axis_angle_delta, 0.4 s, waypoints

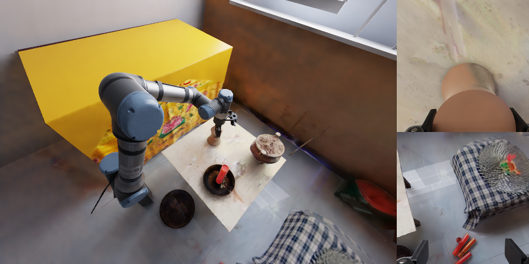R 370 -358 421, 46 2 -89, 1 -100 -2, 88. L 596 373 101, 0 0 -100, -44 -90 0, 80. Camera 220 -105 858, 28 55 -79, 92 -38 6

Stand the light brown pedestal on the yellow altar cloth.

left position: -1.4 1.6 11.9; rotation: 0.01 -0.04 -1.00 2.4; gripper: 6.5
